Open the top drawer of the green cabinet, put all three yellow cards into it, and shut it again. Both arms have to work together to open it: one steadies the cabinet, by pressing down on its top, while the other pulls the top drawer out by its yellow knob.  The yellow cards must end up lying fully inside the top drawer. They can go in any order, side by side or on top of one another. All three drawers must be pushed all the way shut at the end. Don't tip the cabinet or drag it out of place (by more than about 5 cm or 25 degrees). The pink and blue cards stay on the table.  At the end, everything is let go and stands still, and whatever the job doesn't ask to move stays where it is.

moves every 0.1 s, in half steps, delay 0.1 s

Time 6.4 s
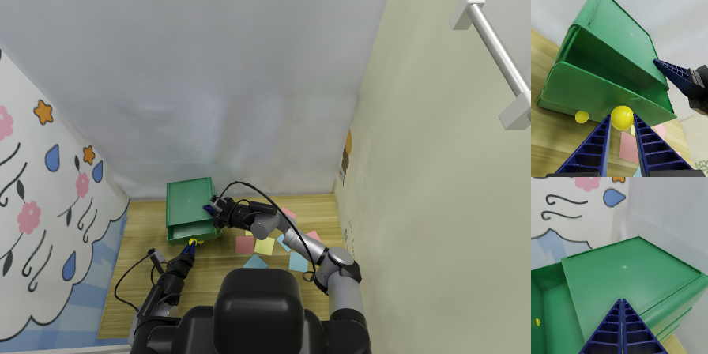C561 R433762361411529534536500593004e547729294 L425771323515535592574434513030e409733196

R502510498 L516502421
R502510498 L512502441
R502508498 L511502459
R502508498 L508502478
R502510498e506490506 L505502490
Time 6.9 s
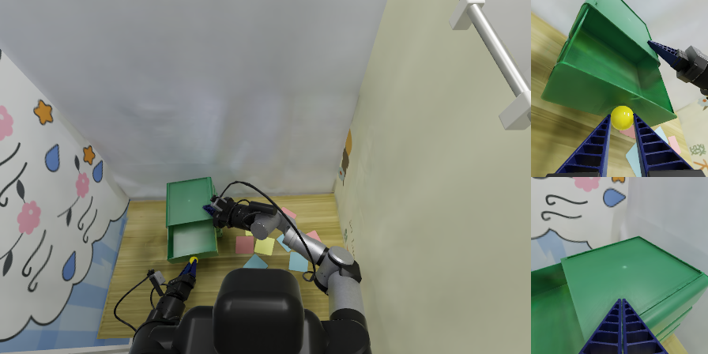C561 R433762361411529534536500593004e547729294 L428771311515535592574434513030e409720185

R502510498e506490506 L504502496
R502510498 L504502498
R502508498 L502502498
R502508498 L502502498
R502510498 L502502498
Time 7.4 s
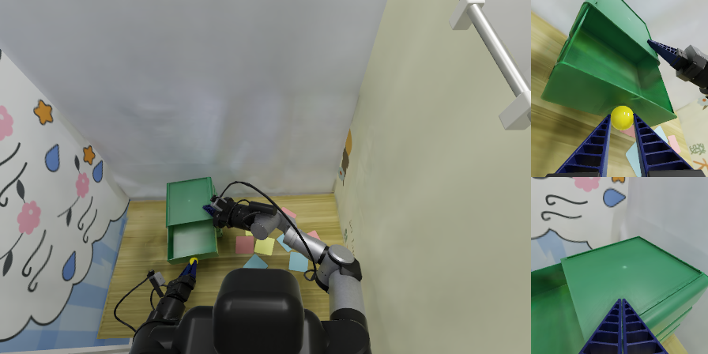C561 R433762361411529534536500593004e548728295 L428771310515535592574434513030e409719185

R502510498
R502508498
R507490492 L502502498500500500522
R509470489498502500500 L502502498500500500521
R526448502490520505500 L511510487500502500525
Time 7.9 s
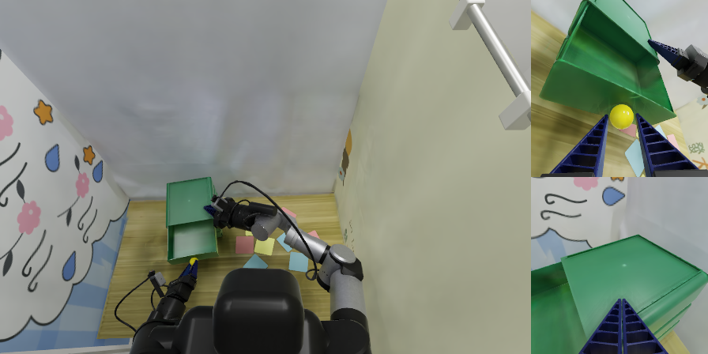C561 R435761360412531535537501593004e550730293 L428772310516536592573433513049e408719185

R541434513481534511500 L522520476500502502513
R568460505477544514500 L544528469500512504522
R579488492477546516500 L558526470502524506516
R580520474473544514500 L559514484501536510511
R582528472475542514500 L554500502503544512500
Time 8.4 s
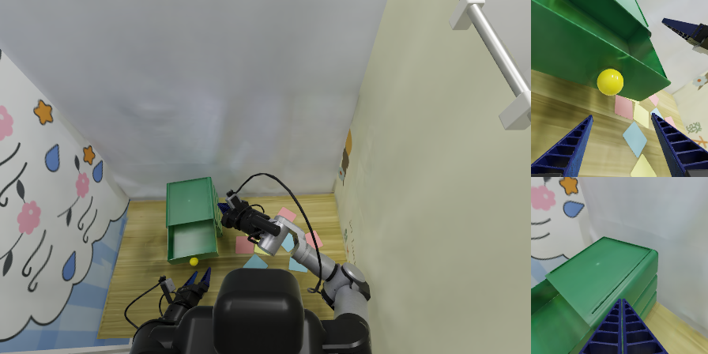C561 R451757361426534558566519573004e555740281 L438777304526537589577436503076e402716187

R587538464475542514500 L553492510505548512506
R591542460475542514500 L553494510505548512500
R592542454477540514500e517530403 L554496508505546514505
R594544451477540514500e523518407 L554500506503546514500
R592544445479536511500 L558506502499544518500
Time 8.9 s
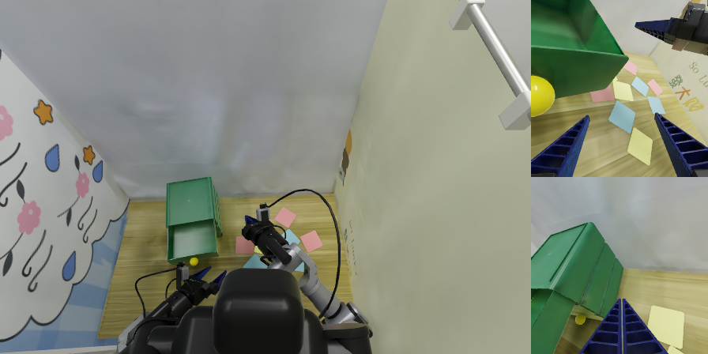C561 R480771351453544576586542529004e556753252 L454777304560540569577447465085e378715210

R592544443479536511500 L558512500496544524500
R591542438479536513500 L561518494492540529500
R589540436481534513500 L559526492490534533500
R587538434481534511500e522484415 L559528488487526535500
R587538432481534511500e524478422 L557532486485520539500
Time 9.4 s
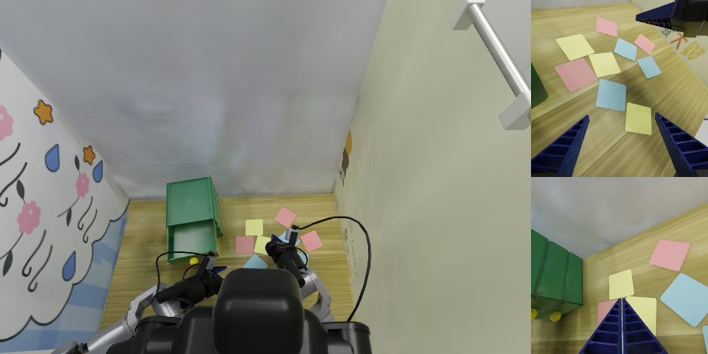C561 R507784335477557579586551489004e558752226 L468786301562566542575465445085e376724234

R581536430483530509500 L557534484485518541500
R583536428483532509500 L555536484485516541500
R578526419487524509500 L553538482483516541500
R572520415491516507500 L551540482483516543500
R562510418496508504500 L549540486485516543500
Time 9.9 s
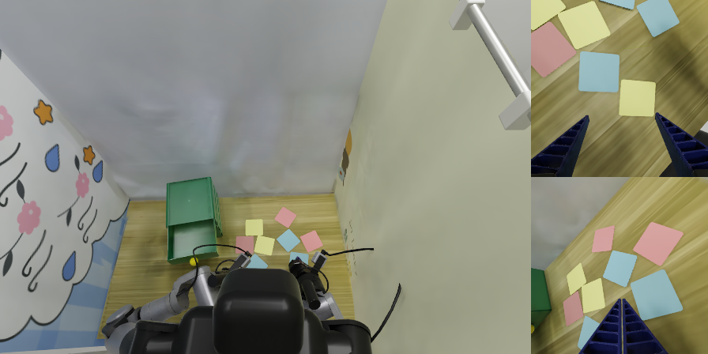C561 R530794314493567574576552461004e563742205 L480797295534592520577485438085e399745257

R552502424 L547542483485516543500
R536498440 L539548487485512535500
R525498456 L533550490488510529500e582486564
R507496482 L516548495493506520500e540480553
R496496498 L508540505501504508500
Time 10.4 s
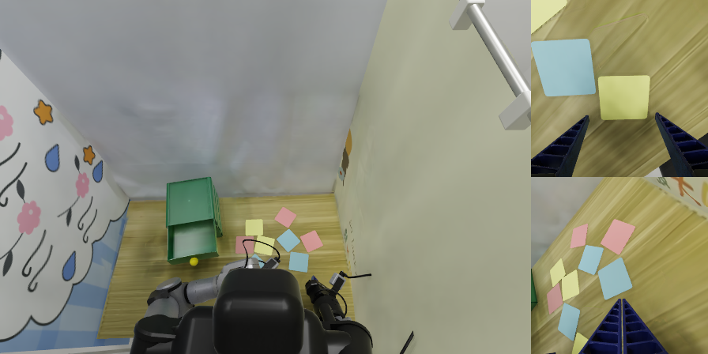C561 R541795300494568573576551460004e570727191 L489810291507600506573499432085e423748274

R490494505 L502522500
R490494505 L504506500e499496508
R490494505 L506500502e499496508
R490494503 L502498504
R492494503 L502498502
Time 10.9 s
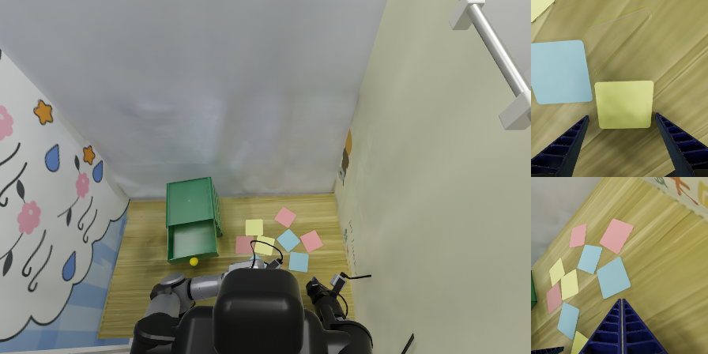C561 R541795300493568573576551460004e570727190 L489813291505600507573501431085e424747277

R494496504 L504498502
R496498502
hold
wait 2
L502504500
L502512498
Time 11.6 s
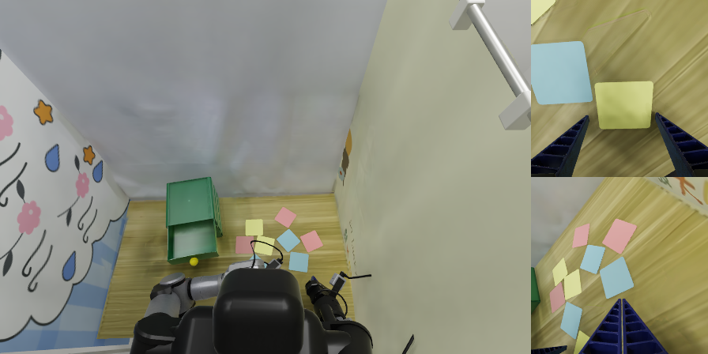C561 R540794301492567574576552460004e570727191 L490813291506600507573501431085e424747277

L502518496e497488518
L500518494e494484524
L496514502
L496516498
L498514498
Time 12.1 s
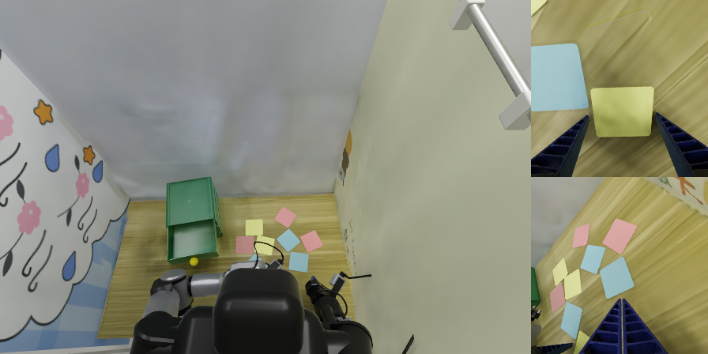C561 R540794301492567574576552461004e570727191 L490816291506600507573500431085e424745280

L496512496e498496506
L498510496e498496506
L494508496
L492504495
L492502495
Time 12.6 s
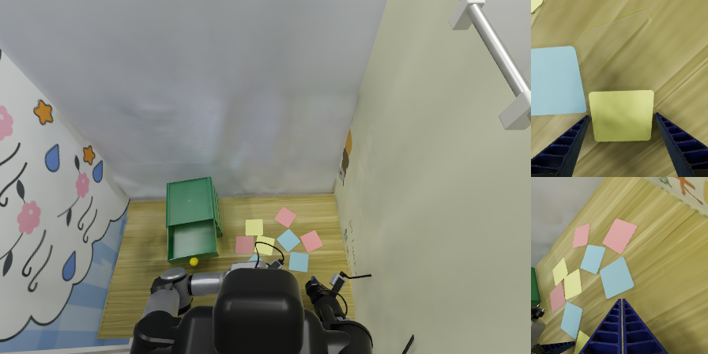C561 R540794301492567574576552461004e570727191 L491817291507599507573500431085e424745281

L492502495
L492502495
L494502496498502502479
L494504496498502502479
L496502500500500502489
L496502500500500500489
L496504500500500500489e497494508
L496504500e497494508
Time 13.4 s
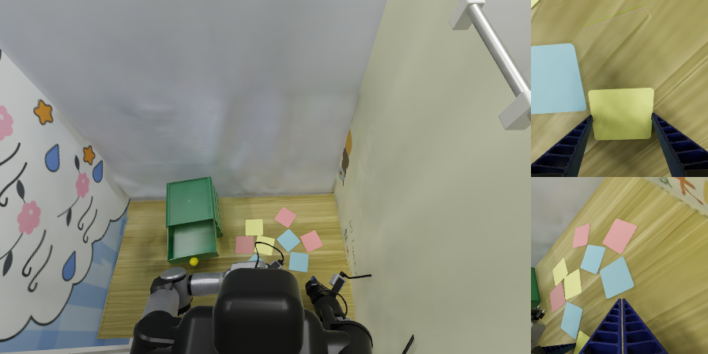C561 R540794301492567574576552461004e570727191 L490817291507600507572500431076e424744281

L500500500
hold
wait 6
L500484500
L498470500
L497440508502494496490
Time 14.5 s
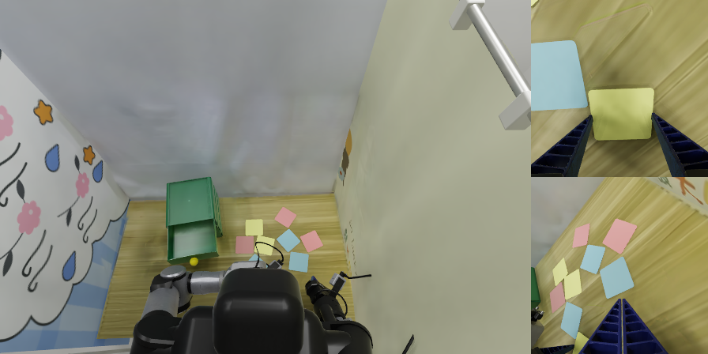C561 R540794301492567574576552461004e570727191 L490814290506600506572500431076e423742284

L491422515502490496490e487468537
L486400525502484496490e484456549
L475388536506476498490
L473382538506474496490
L471380536506474496490
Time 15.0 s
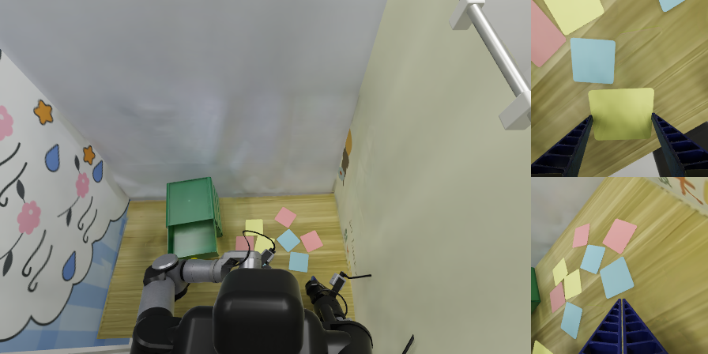C561 R540794301492567574576552461004e570727191 L483790296505600509584501446076e418732292

L465382542508472497490e465388570
L457386545508472497490
L442398550508470497490
L430410553508468497490e429414507
L414432556506466496490e413422486
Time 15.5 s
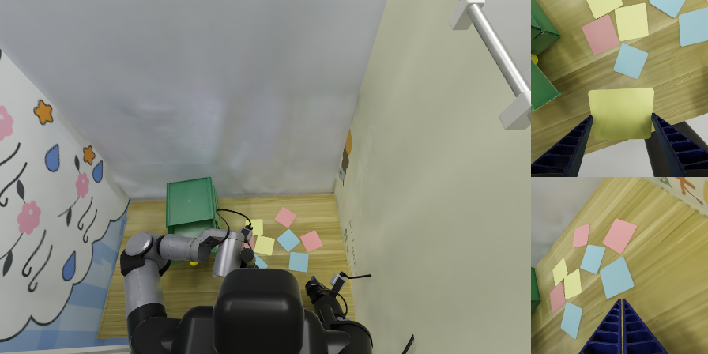C561 R540794301492567574576552461004e570727191 L471765305503599514595502469076e408712301

L406448557506466496490
L396470555506468498490
L394488552504468498490
L390498550502468498490e415442432
L390500552504468496490e425436428
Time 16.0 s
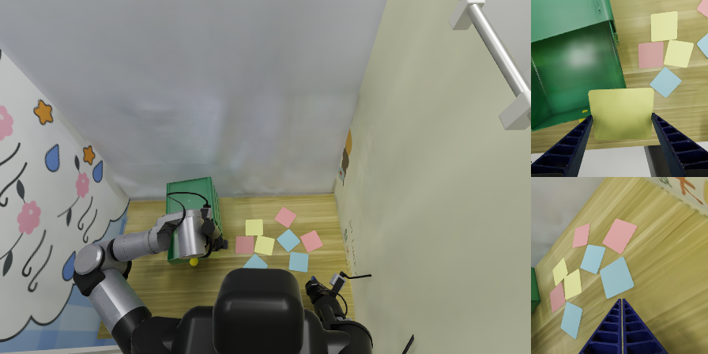C561 R540794301492567574576552461004e570727191 L441756322499598519600501502076e384698290

L405536543504474498490
L423570533502480500490
L457584511498488500490
L486584501
L502564496
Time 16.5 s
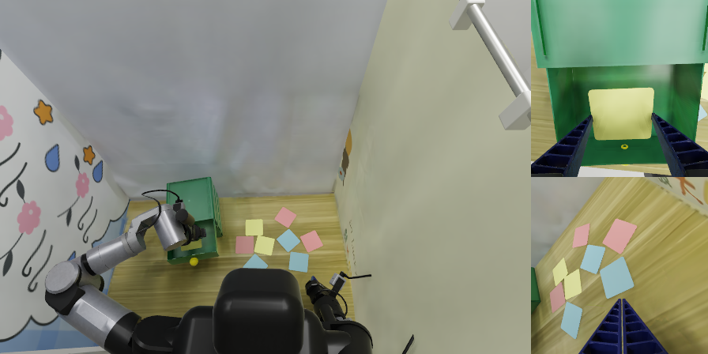C561 R540794301492567574576552461004e570727191 L425771330496598521598500518076e375695279

L502544494
L502520498500502500514
L502506496500502500514
L502500500502500498510
hold
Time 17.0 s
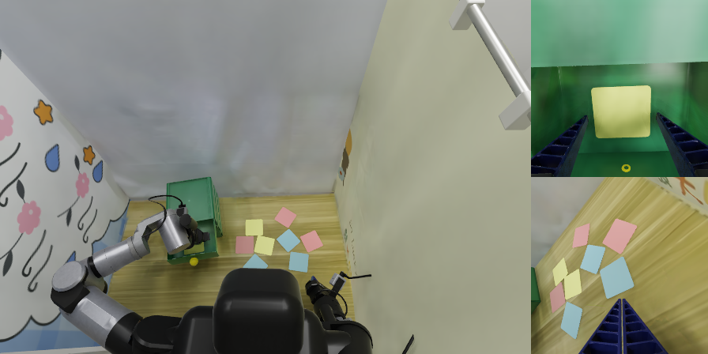C561 R540794301492567574576552461004e570727191 L425777329496598520598500518088e375699279

hold
L504498502
L504498502
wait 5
L500478500
L500456500
L506428506
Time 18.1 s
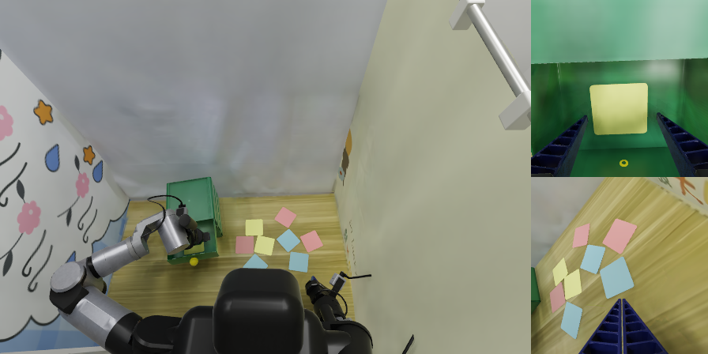C561 R540794301492567574576552461004e570727191 L425774329497598520598499518088e376698280

L513412511
L552426534506504502500
L587448550508506503500
L608476554506510500500
L608492560508508501500
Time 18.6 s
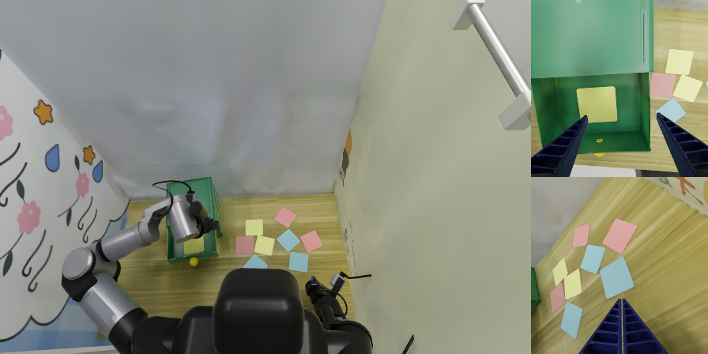C561 R540794301492567574576552461004e570727191 L442757338498597525599499514088e387695292

L608504556506506502500e593496567
L606506556506506502500e598486559
L602520558508506503500
L600538555506506502500
L581570544504506502500
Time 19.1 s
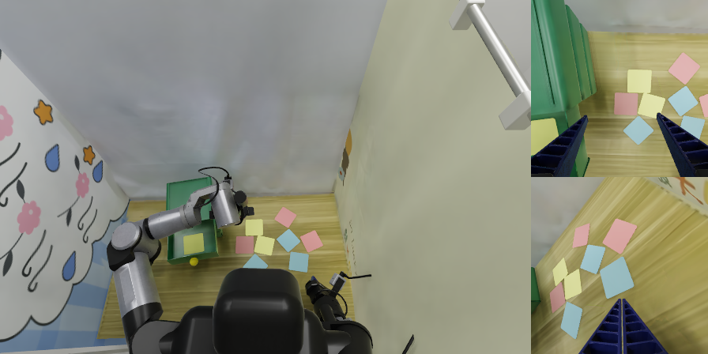C561 R540794301492567574576552461004e570727191 L469760351499595531600499508088e409698306

L564592537506504502500
L533616516
L512626505
L494630500498500502500
L492630495
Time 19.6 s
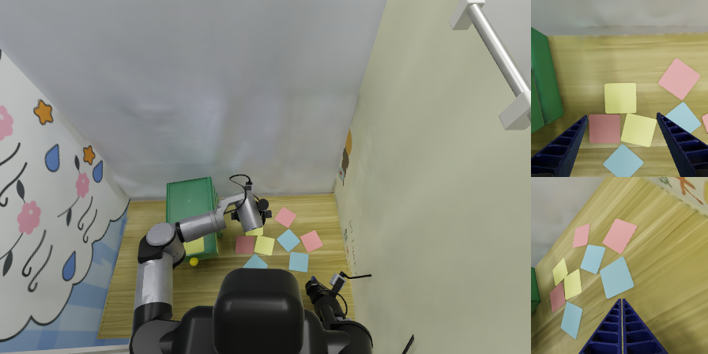C561 R540794301492567574576552461004e570727191 L482786358500594535600499504088e424710307

L490616495
L492600495500500504500
L492572497
L492554495e515532483
L494526500e507520488
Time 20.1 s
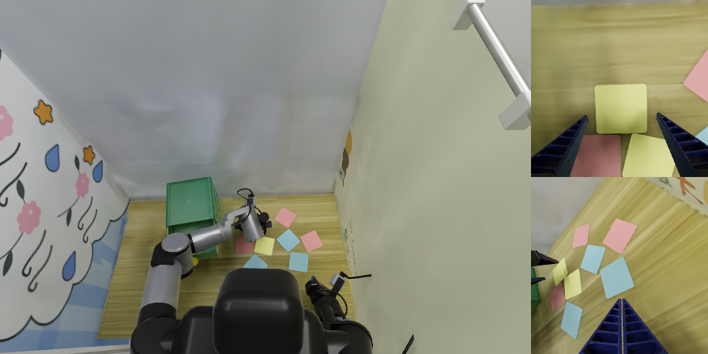C561 R540794301492567574576552461004e570727191 L481811358499594535600500504088e430721302

L496510498
hold
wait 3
L500504498
L502512498500502500500
L504516498
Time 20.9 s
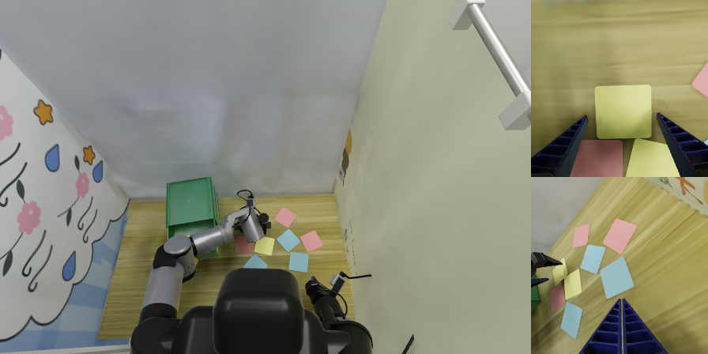C561 R540794301492567574576552461004e570727191 L481813358499594535600500504088e431724301

L498518498
L498516498
L496514498
L498510498
L498510498
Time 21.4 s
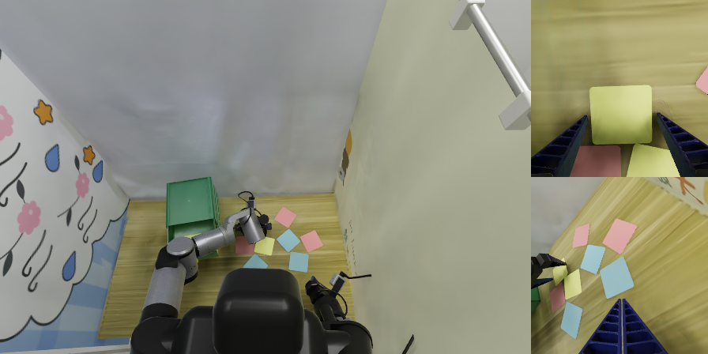C561 R540794301492567574576552461004e570727191 L481817358499594535600500503088e432725300

L498508498
L498506496
L498506496
L498504496498500500476
L496502494498500500476
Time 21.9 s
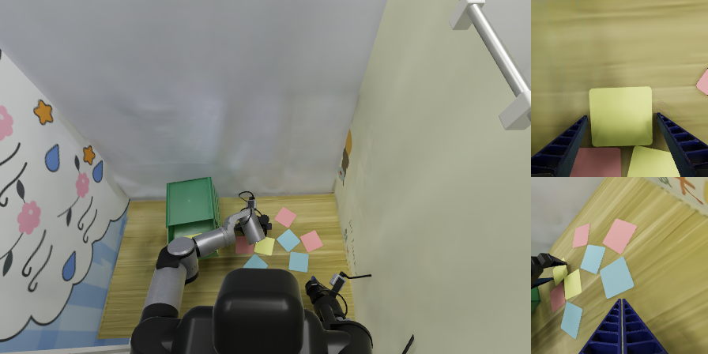C561 R540794301492567574576552461004e570727191 L481817358499594535600500503078e433725300

L498502494498500500486
L498502496498500500488
L498502496500500500488
L498502496500500500488
L500500500
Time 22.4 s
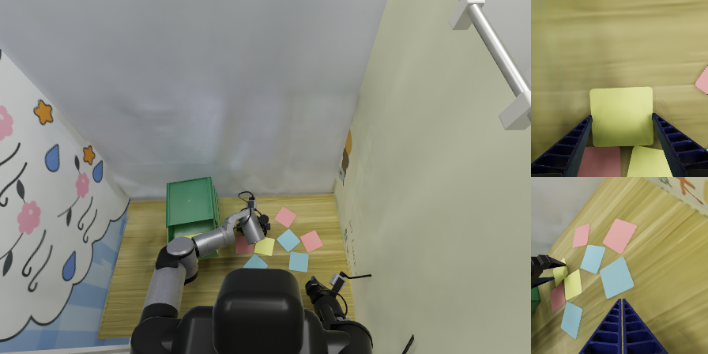C561 R540794301492567574576552461004e570727191 L482817357500594535600499503077e432725300

hold
hold
hold
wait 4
L500484498
L500468498
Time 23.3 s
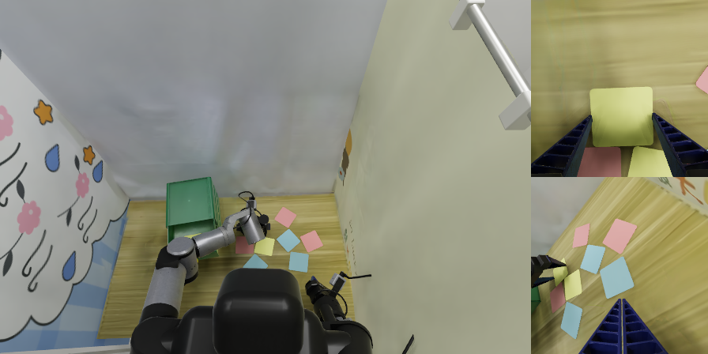C561 R540794301492567574576552461004e570727191 L481817357499594534600500503077e432724301

L494438500
L492418497502498498490
L484394495502496498490
L479380488
L475372490502498498490
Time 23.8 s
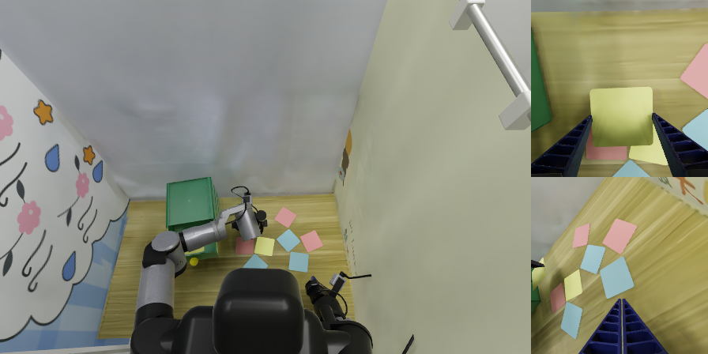C561 R540794301492567574576552461004e570727191 L476794355498594534600500506077e421716304

L473374488502496498490e456462505
L463378483502496498490e450462500
L454384477502496498490
L432398469502494498490
L421412462502494498490
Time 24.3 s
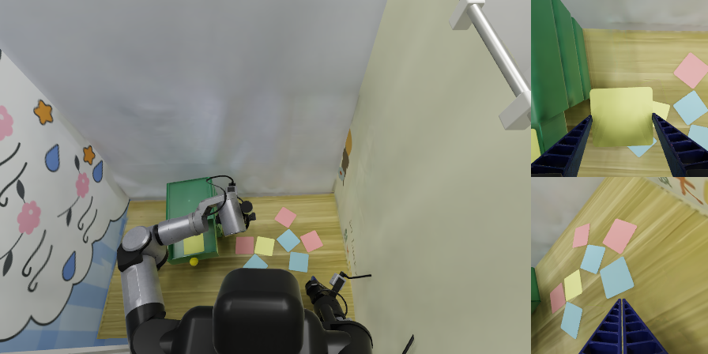C561 R540794301492567574576552461004e570727191 L464765348497594534599500511077e405704302

L403446453502494500490
L395468448e396444440
L388488442500496500490e393440424
L388496444502494502490
L404534447
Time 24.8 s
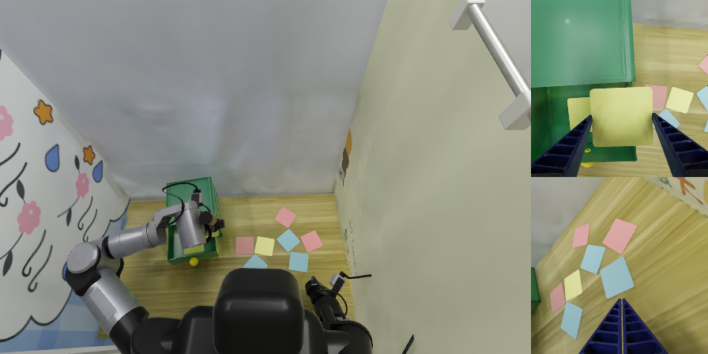C561 R540794301492567574576552461004e570727191 L439757336495594534599500516077e384693290

L419564456500496500490
L452580470
L483584487
L498566494
L498546496
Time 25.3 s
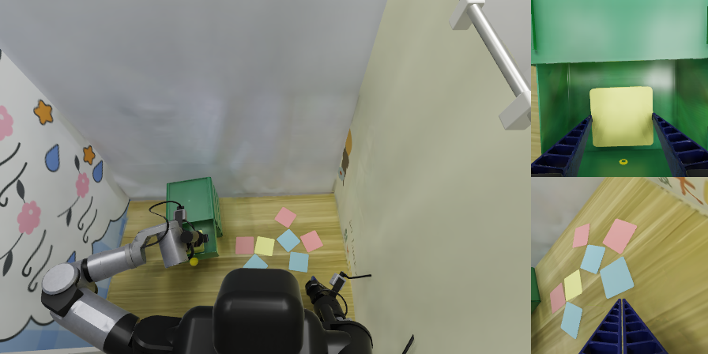C561 R540794301492567574576552461004e570727191 L425775329494594534598500518077e373694277

L500520500500500500514
L500506498500500500513
L500500502502500500509
hold
hold
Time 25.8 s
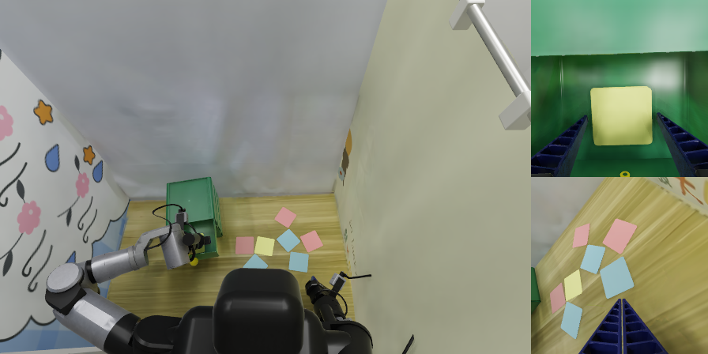C561 R540794301492567574576552461004e570727191 L425777329494594534598500518088e373695277

hold
L500478500
L500454500
L507420509502504500500
L516402507502508500500
L559420518504526500500
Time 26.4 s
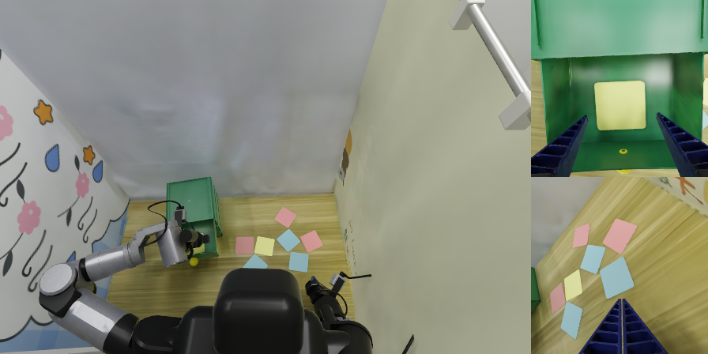C561 R540794301492567574576552461004e570727191 L427764328495594533599500516088e375692280

L601446521502542502500
L625474521500550500500e568538583
L627490523500552502500
L627498519498550502500
L625496521500552502500
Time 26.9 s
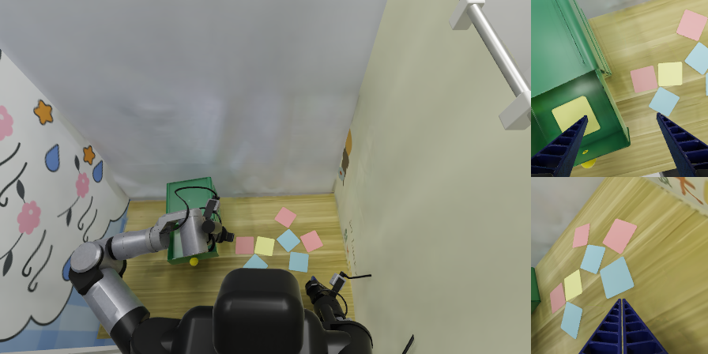C561 R540794301492567574576552461004e570727191 L454758332507594532597501475088e388696294

L615506520500552502500
L607514518500552502500
L589528516498550504500
L575536515498550504500
L555550512498550502500
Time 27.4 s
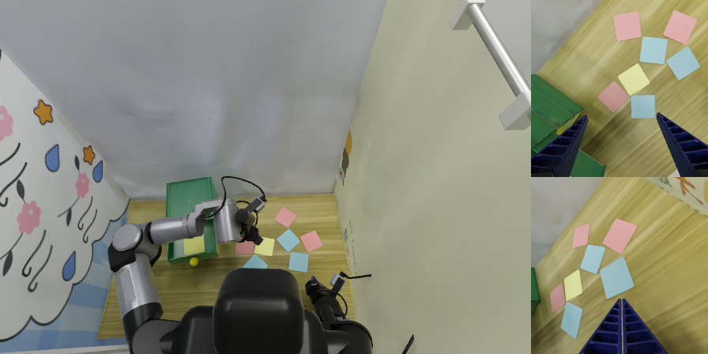C561 R540794301492567574576552461004e570727191 L483762336520595524572502431088e408700305

L546560507498550502500
L528574504498550504500
L518582503498552502500
L504592500496550502500
L500596498496550504500
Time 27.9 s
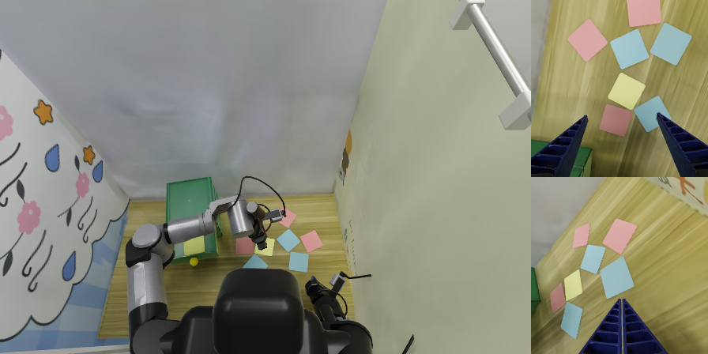C561 R540794301492567574576552461004e570727191 L492782337527596509523502403088e417709306

L496598500498550504500
L498596500498548502500
L496594500498538504500
L496590500498530504500
L496570500498516502500e531538484
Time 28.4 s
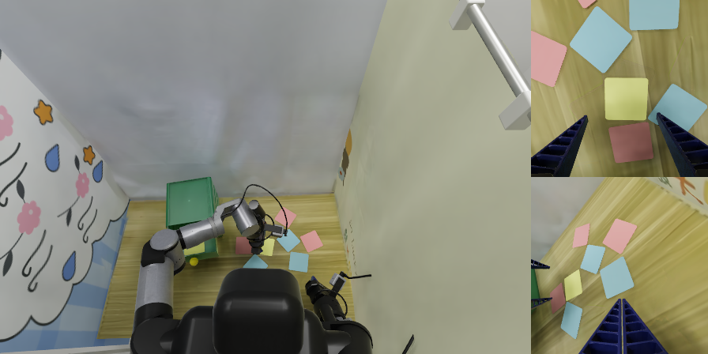C561 R540794301492567574576552461004e570727191 L493804337526596497484502401088e424717304

L494552502e519532485
L498526500
L500506502
hold
hold
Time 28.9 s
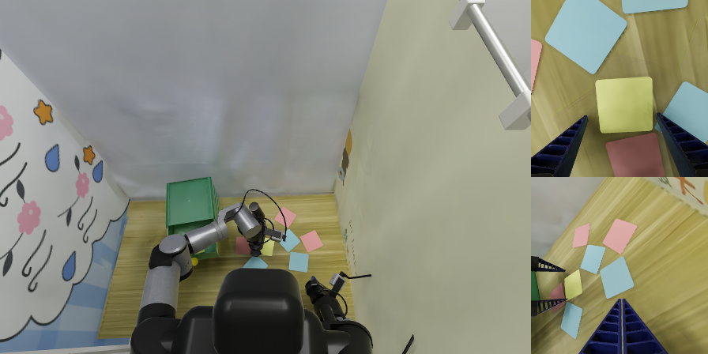C561 R540794301492567574576552461004e570727191 L492813336525597495480500402088e428722302

L504502498
L506508496500498500500
L506512494500496500500
L504514494
L502516494
L500516498
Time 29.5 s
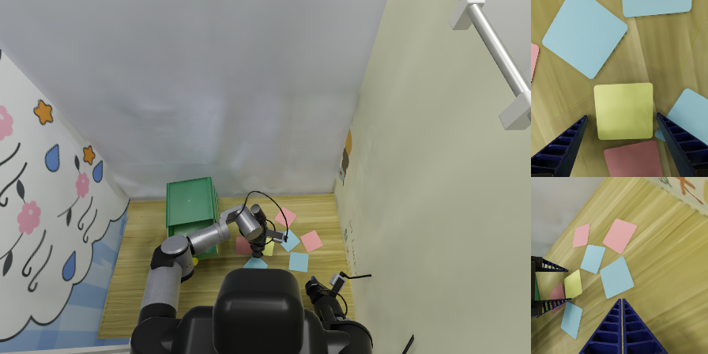C561 R540794301492567574576552461004e570727191 L494816335526596496481501402088e429724301

L496512500
L498510500
L498508500
L498504500
L496502498
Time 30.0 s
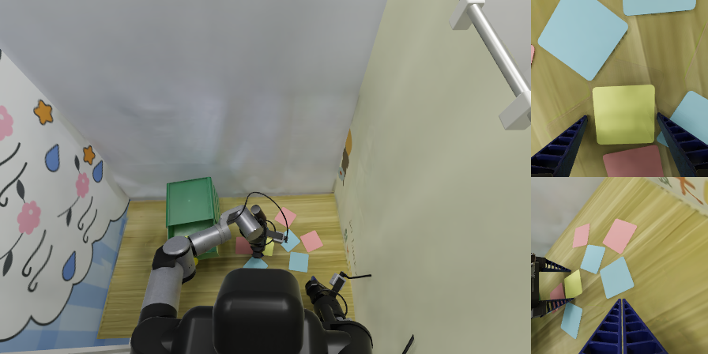C561 R540794301492567574576552461004e570727191 L494817336526596496481501402089e430724301

L496500498
L496500498500498500475
L498504500500498500475
L498504500500500500487
L498504500500500500491
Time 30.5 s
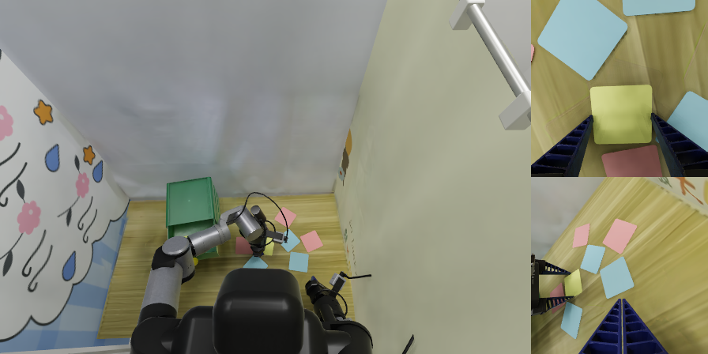C561 R540794301492567574576552461004e570727191 L494817335526596496482501402074e429724301

L498504500500500500491
L498504500500500500491
L500500500
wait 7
L500482500
L498466500
L492434501500488500490
L488412501500476498490
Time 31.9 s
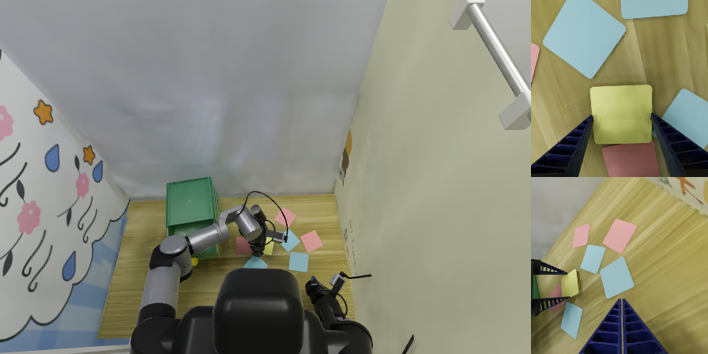C561 R540794301492567574576552461004e570727191 L492810335526597496487500401074e425721302

L480394501502464498490
L472386496502452500490
L472380496502450498490
L472380496502450498490e454468499
L464386495502448498490e460472497
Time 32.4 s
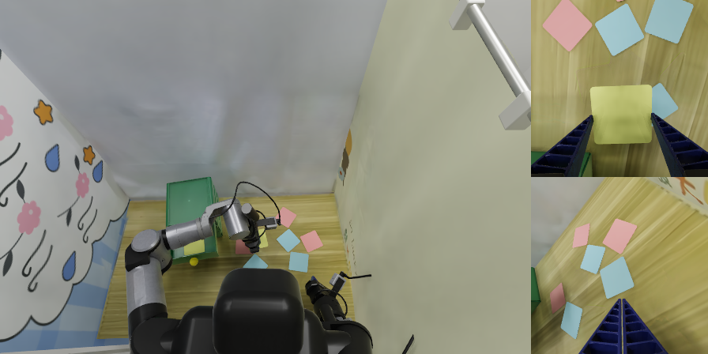C561 R540794301492567574576552461004e570727191 L486785334525597507527500404074e412712303

L462394495502448498490
L450410494500450500490
L446418494502450498490
L432436495502446500490
L428446495502448500490
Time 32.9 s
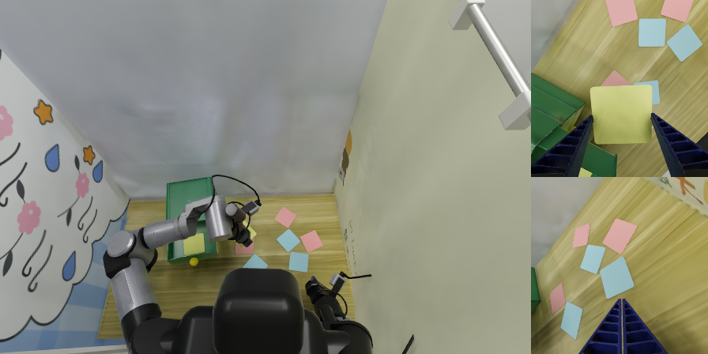C561 R540794301492567574576552461004e570727191 L470760333517596520575500434074e399702300

L418462492500448500490e442454472
L410474492500448500490e436450463
L402484493500448502490
L399494489500446500490
L397498488500446500490
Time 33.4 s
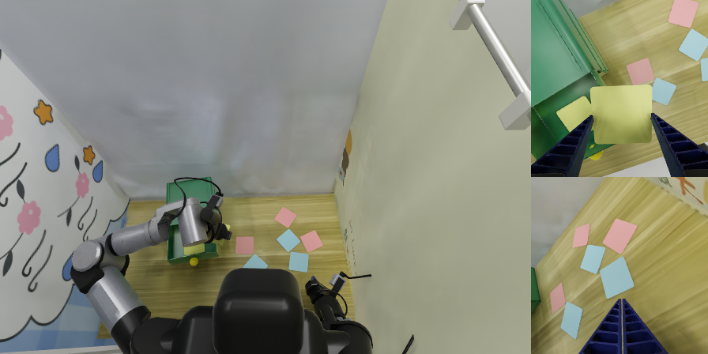C561 R540794301492567574576552461004e570727191 L446754331505596526598500480074e385694291

L397500488500446500490
L410536492500454500490
L424574491500462500490
L459592489496480500490
L487594491496494500490
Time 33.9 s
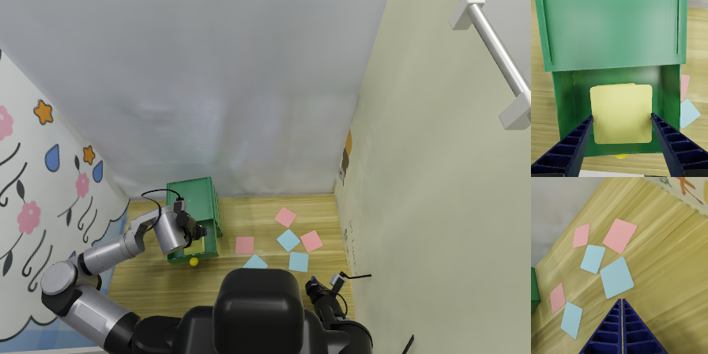C561 R540794301492567574576552461004e570727191 L426763330496596527599500516074e374692279

L498572494
L498550494
L500522500500500500516
L500506496500500500516
L500500500500500500511
